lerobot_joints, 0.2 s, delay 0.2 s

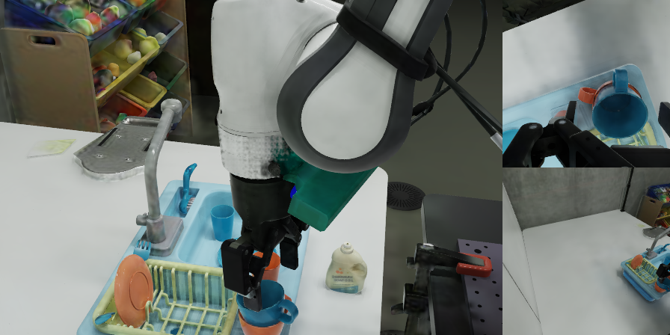R joints 31 9 -22 -152 11 155 21, 401 50 185, -7 1 -100, 36 93 -2, 80. Camera 322 537 640, 18 -84 -51, -98 -21 0
{"j1.pos": 30.8, "j2.pos": 9.3, "j3.pos": -22.4, "j4.pos": -151.6, "j5.pos": 10.5, "j6.pos": 155.2, "j7.pos": 21.1, "grip.pos": 91}

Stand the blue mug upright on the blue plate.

{"j1.pos": 29.2, "j2.pos": 14.0, "j3.pos": -19.8, "j4.pos": -149.9, "j5.pos": 16.1, "j6.pos": 159.0, "j7.pos": 16.1, "grip.pos": 91}
